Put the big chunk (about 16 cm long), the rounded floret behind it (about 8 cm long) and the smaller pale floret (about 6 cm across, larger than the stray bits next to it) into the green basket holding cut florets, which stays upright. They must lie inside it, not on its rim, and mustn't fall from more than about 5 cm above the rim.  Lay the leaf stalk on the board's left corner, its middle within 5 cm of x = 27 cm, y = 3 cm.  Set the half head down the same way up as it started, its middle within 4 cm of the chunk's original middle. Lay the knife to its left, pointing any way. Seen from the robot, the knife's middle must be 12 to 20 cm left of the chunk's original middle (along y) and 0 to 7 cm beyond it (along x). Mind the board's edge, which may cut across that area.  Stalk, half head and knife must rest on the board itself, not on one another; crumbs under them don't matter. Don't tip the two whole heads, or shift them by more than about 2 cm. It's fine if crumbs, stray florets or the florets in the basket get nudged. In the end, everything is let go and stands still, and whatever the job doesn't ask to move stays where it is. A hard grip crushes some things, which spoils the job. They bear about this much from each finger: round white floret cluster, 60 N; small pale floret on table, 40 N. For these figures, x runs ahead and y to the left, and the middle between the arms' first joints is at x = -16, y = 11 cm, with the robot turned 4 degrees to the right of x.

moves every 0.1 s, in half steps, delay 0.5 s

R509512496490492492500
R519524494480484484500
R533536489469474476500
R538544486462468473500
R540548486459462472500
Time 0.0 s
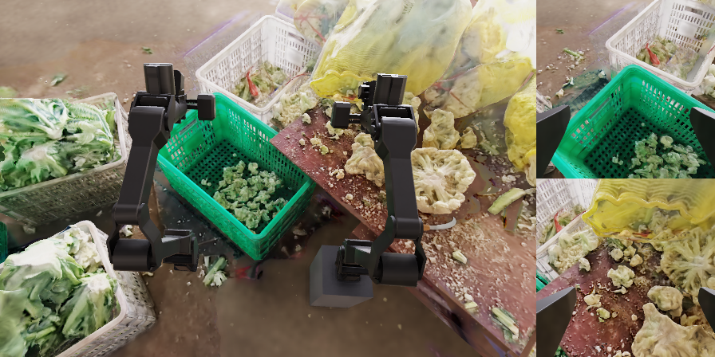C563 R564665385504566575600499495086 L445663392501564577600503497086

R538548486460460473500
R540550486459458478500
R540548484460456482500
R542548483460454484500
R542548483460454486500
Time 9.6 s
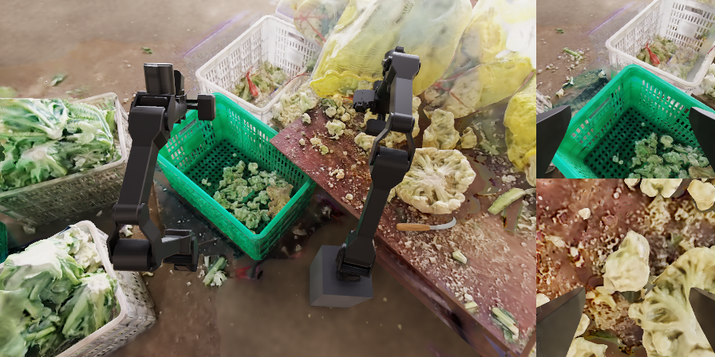C563 R583702403501600506525494597073 L445664392501564577600503497086

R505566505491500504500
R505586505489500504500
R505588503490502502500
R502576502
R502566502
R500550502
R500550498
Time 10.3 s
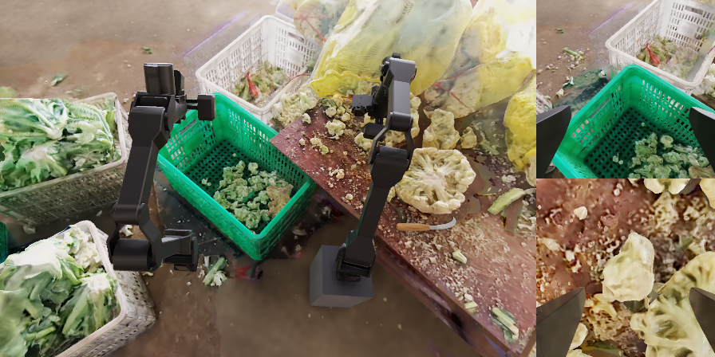C563 R584712403500600500526500597073 L445664392501564577600503497086

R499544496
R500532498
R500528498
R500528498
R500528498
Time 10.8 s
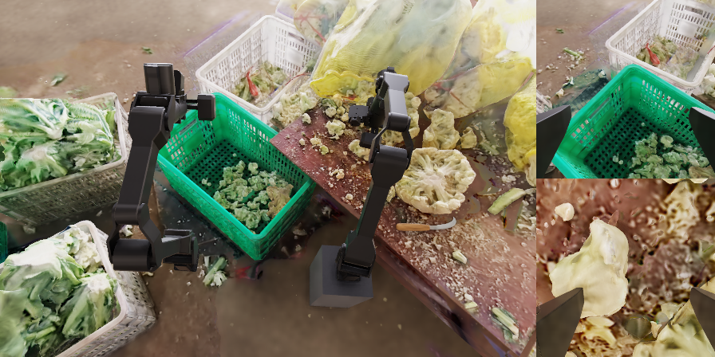C563 R584721404500600503526497597074 L445664392501564577600503497086

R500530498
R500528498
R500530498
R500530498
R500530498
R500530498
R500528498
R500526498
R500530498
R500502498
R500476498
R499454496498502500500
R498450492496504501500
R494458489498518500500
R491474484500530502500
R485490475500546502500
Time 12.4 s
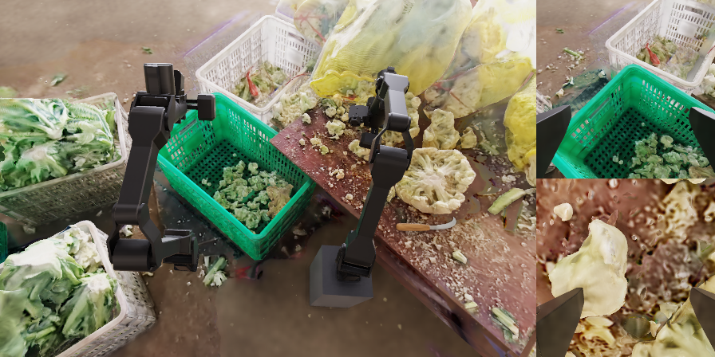C563 R584721404500600501526499597074 L445664392501564577600503497086

R481492469500556502500
R482494473500550500500
R488494480500540500500
R494496489500520500500
R499500496500506500500
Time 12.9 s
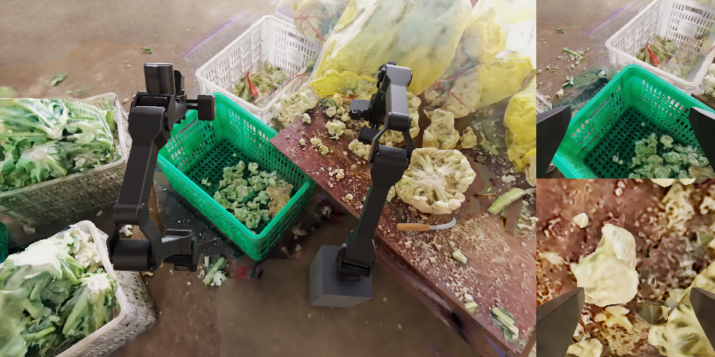C563 R582714399499600499549501587074 L445664392501564577600503497086

hold
hold
hold
R502510502500488500500
R505522505500474500500
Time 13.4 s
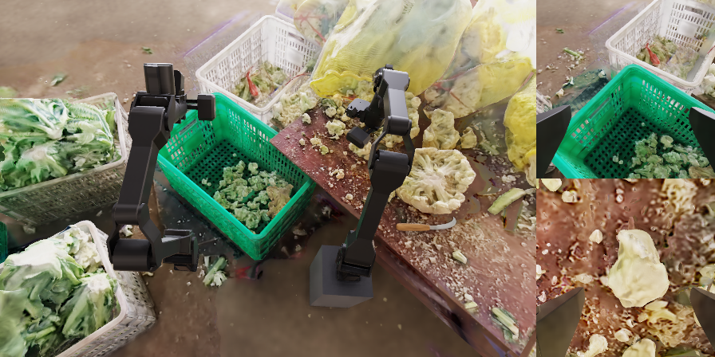C563 R579713396499600499568501574074 L445664392501564577600503497086

R505544505500474500500
R505558503500482500500
R502558502500492500500
R500550502
R500542500
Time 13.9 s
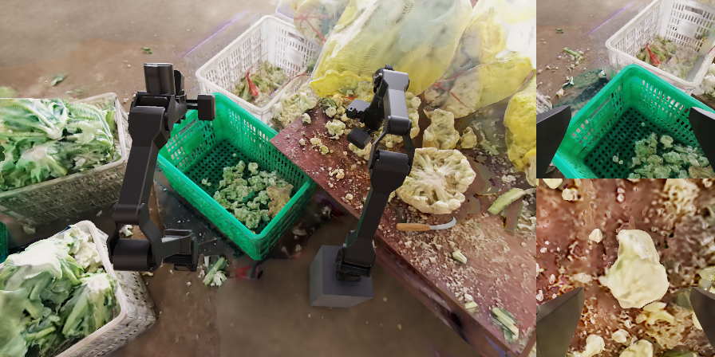C563 R580714396499600499561501579074 L445664392501564577600503497086

R500538500
R500520500
R500506500
hold
hold
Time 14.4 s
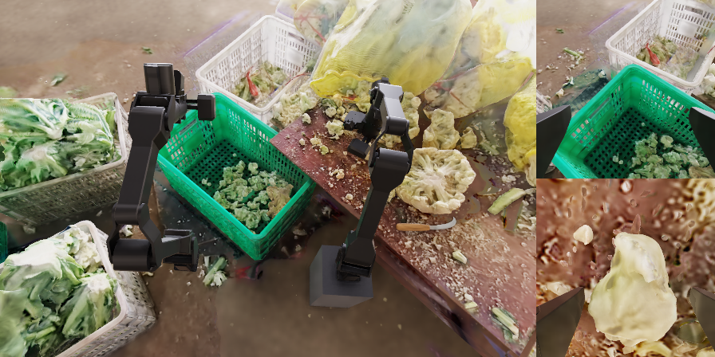C563 R580728396499600499554501584074 L445664392501564577600503497086

hold
R500500500500500500495
R500500500500500500495
R500500500500500500490
R500500500500500500490
R500502500500500500490
R500500500500500500490
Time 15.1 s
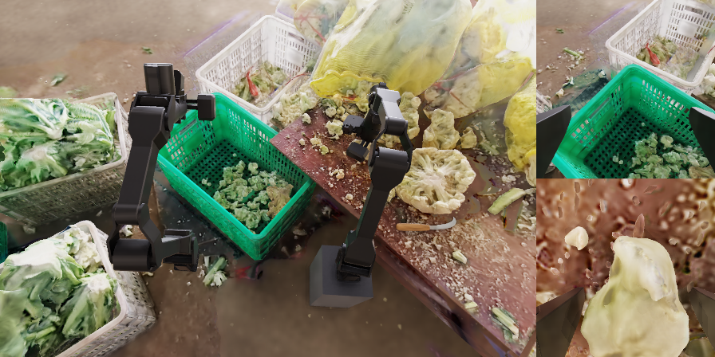C563 R580730396499600499554501584068 L445664392501564577600503497086

R500500500500500500495
R500500500500500500490
R500500500500500500495
R493476497500500500495
R487448497500500500495
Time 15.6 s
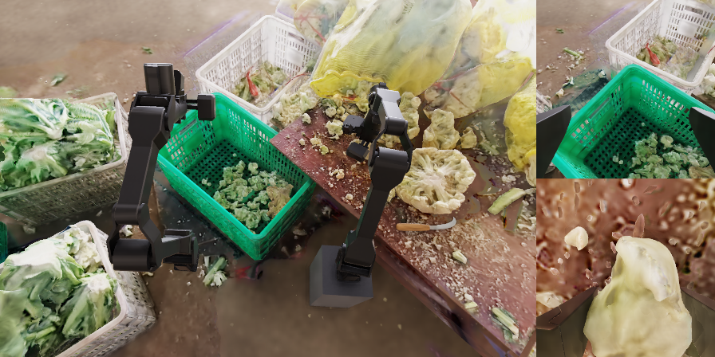C563 R580730396499600499554501584051 L445664392501564577600503497086

R457440488500500500505
R430448479
R405458473
R393464467
R385478464
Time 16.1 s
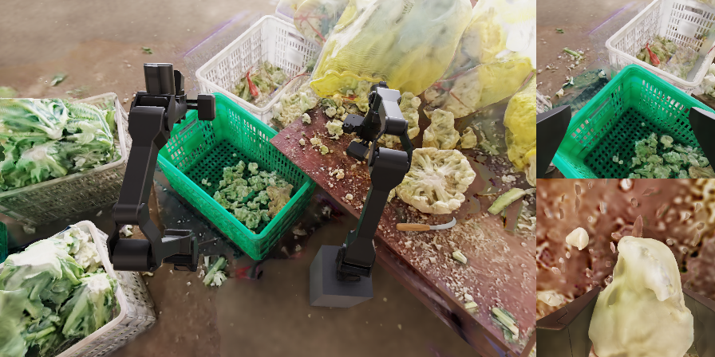C563 R579725396499600499554501584050 L445664392501564577600503497086

R383488465
R385500464
R383504467498500502500
R385514466
R385520466
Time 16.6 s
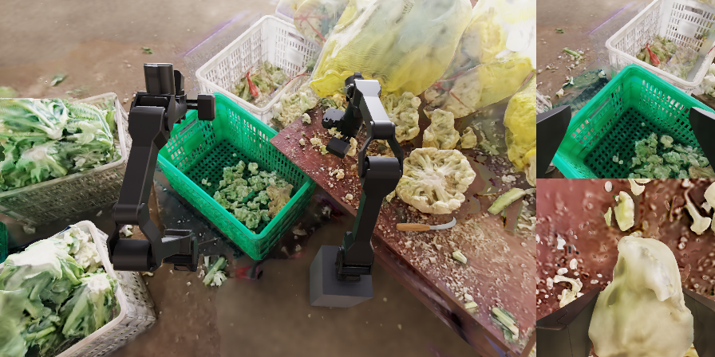C563 R556715390499600499554501584050 L445664392501564577600503497086

R389536467
R392548469
R409570474
R420584478
R446578485
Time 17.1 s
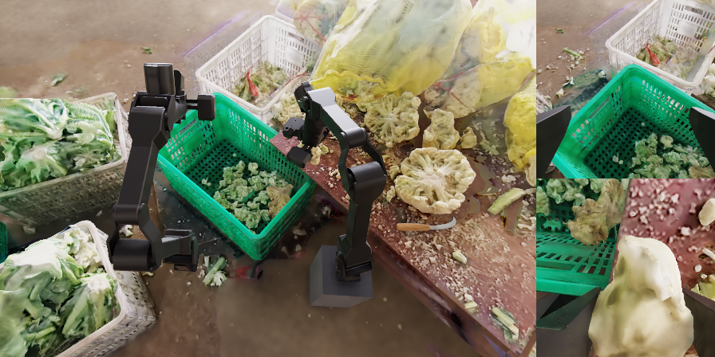C563 R527716381499600499554501584050 L445664392501564577600503497086

R465566491
R485534497500500500524
R498510498500500500524
R500500500500500500514
hold
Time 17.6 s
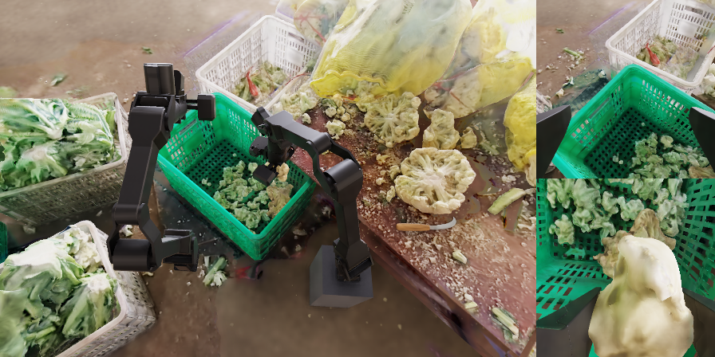C563 R505733374500600499554501584050 L445664392501564577600503497086

hold
hold
hold
hold
hold
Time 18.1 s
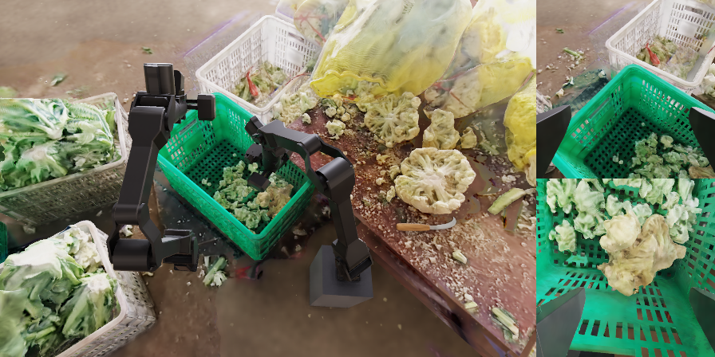C563 R503738374500600499554501584071 L445664392501564577600503497086

hold
R509470504502506500512
R518442511504510499512
R545420530513522502505
R568416543519534502500
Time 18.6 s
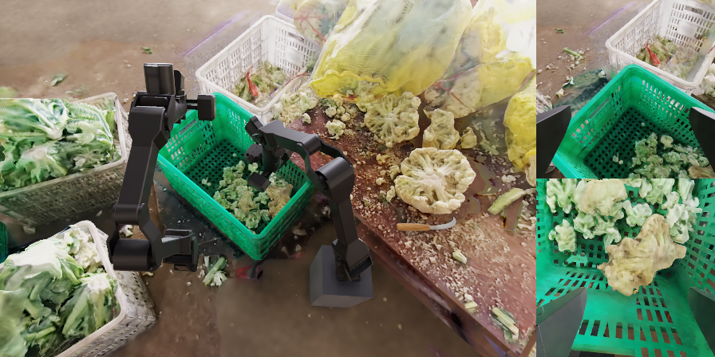C563 R503738374500600499554501584071 L445664392501564577600503497086

R588432553523544503500
R597446558526548505500
R605460562528552509500
R605464564529552510500
R605468564529550514500
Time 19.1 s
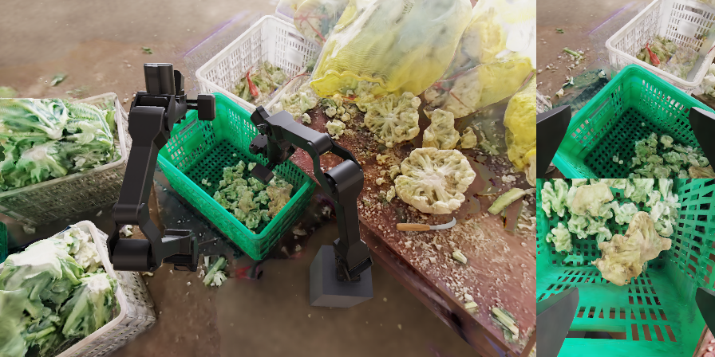C563 R511724379500600506566496575082 L445664392501564577600503497086

R605468564530550516500
R605468562528548519500
R603468563529548521500
R584472552524538520500
R566478542518528517500
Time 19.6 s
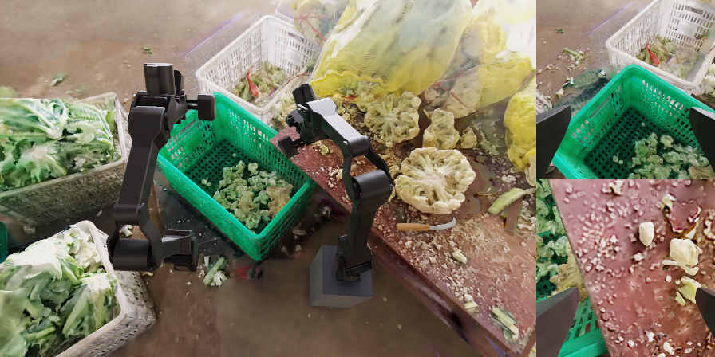C563 R540713396500595532594488533082 L445664392501564577600503497086

R531488520508514509500
R509496506502504502500
hold
hold
hold
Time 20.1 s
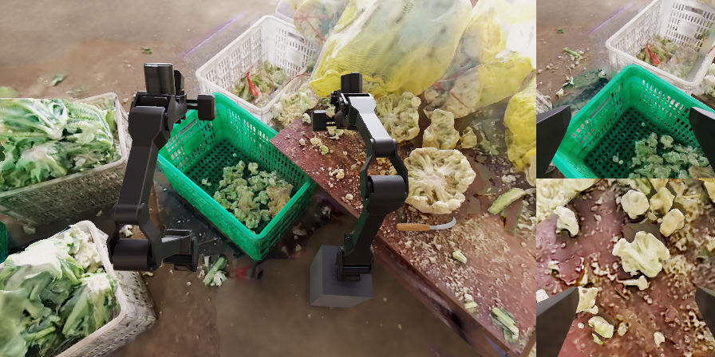C563 R560707408501587549600499500082 L445664392501564577600503497086

hold
R499528515
R500554531
R502570538
R502568538498502500500
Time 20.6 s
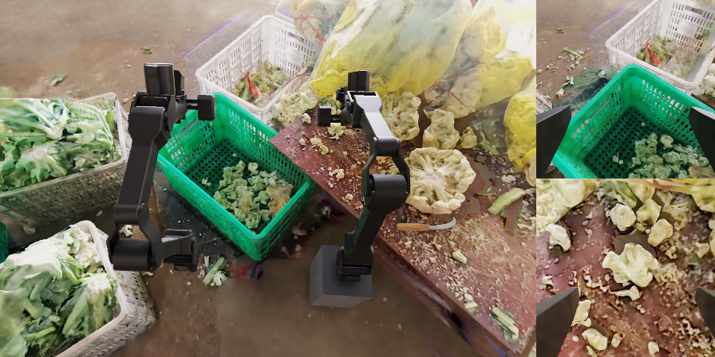C563 R561707409501586550600500498082 L445664392501564577600503497086

R501560536
R501550533
R501538526
R500532522
R500516512
R499506504
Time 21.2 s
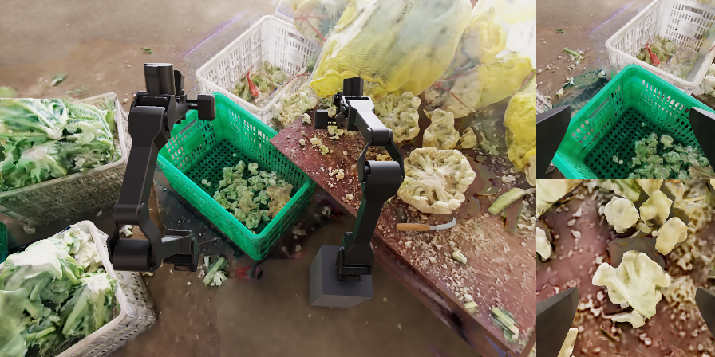C563 R561722417501587549600500498082 L445664392501564577600503497086

hold
hold
R500500500500500500495
R500498500502500500495
R500500500500500500490
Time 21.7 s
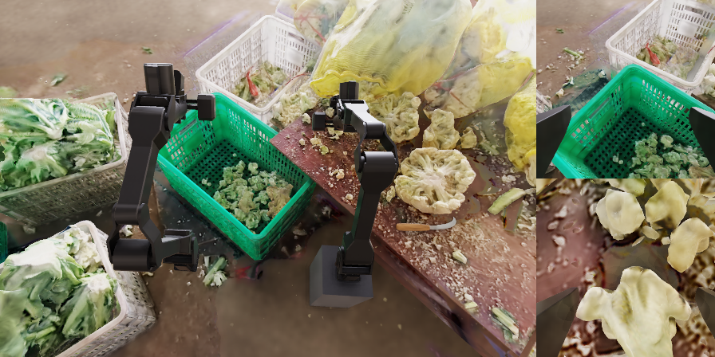C563 R562729421501587549600500498082 L445664392501564577600503497086

R500500500500500500490
R500498502500500500495
R500502498500500500490
R500500500500500500490
R500500500500500500490
R500498502500500500490
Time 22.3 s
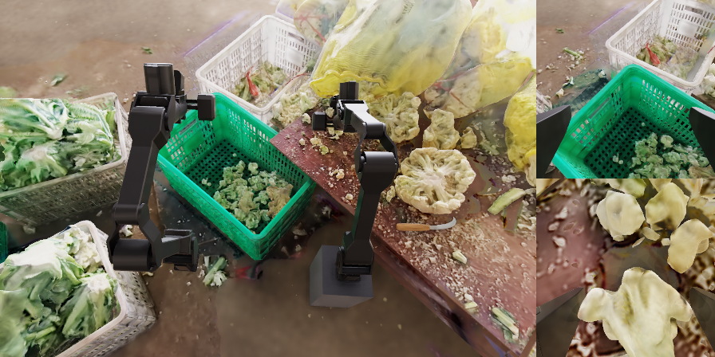C563 R562729421501587549600500498065 L445664392501564577600503497086

R500500500500500500495
R500500500500500500495
R500500500500500500495
R495474495498500500505
R490448490496502503500
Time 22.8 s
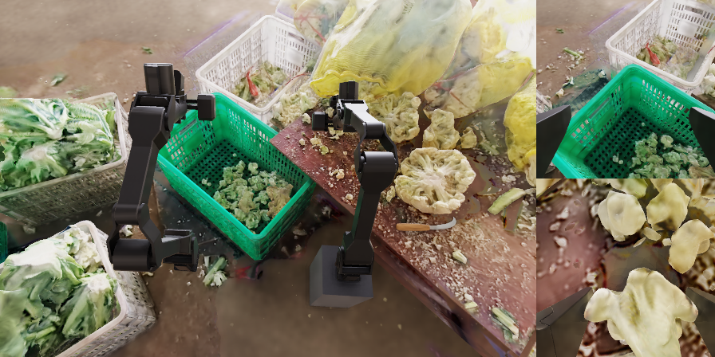C563 R561729421501587549600500498062 L445664392501564577600503497086

R464434473491510506500
R439438453484516509500
R417444435478520511500
R412450428474522511500
R407462423472524512500
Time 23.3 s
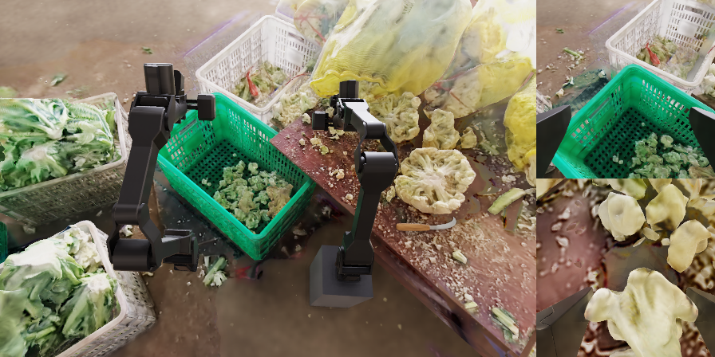C563 R560723420501588547600501497062 L445664392501564577600503497086

R402472422471526510500
R412490428475524507500
R422502438479522506500
R441514453483518506500
R449520461484512503500
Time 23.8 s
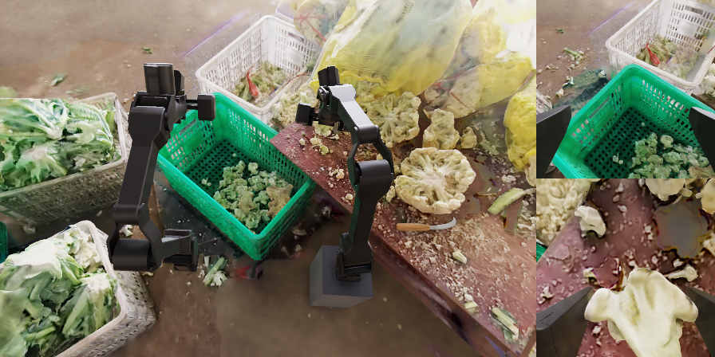C563 R541711405500595530598506479062 L445664392501564577600503497086

R444544456482514504500
R432568448480518504500
R437596450482518502500
R449606461486514501500
R466594474490508500500
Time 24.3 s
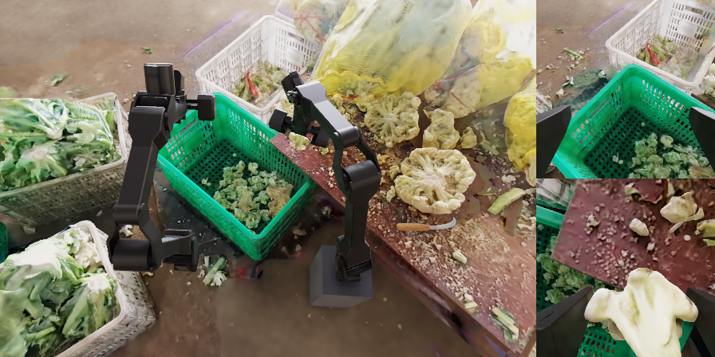C563 R523711391500599513592505461062 L445664392501564577600503497086

R476574482492508502500
R486536493496504501522
R495512497498500500522
R500500502502500500514
hold
